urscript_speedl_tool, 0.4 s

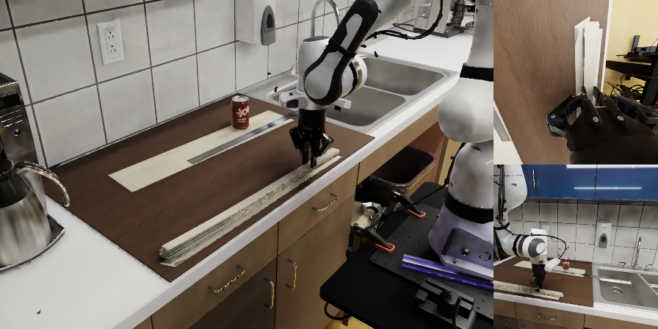R 175 657 1164, 1 100 -3, 74 -3 -68, 24. Camera 881, 0 50 87, 100 0 0

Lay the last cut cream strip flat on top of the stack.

speedl(in_tool([0.000, 0.000, 0.000, 0.00, -0.01, 0.00]), a=5)
rq_move(254)
